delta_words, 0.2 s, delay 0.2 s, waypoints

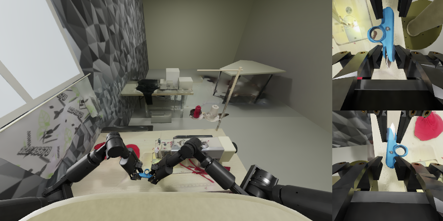R -90 716 291, -53 85 5, 10 1 99, 26. L -163 727 306, 21 98 -4, -17 0 -99, 26. Base. Camera 844, 0 61 80, 100 0 0

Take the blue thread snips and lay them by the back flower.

R left 1 near 1 tipaway 0 close 11 L right 0 tipaway 0 close 6 B500500500
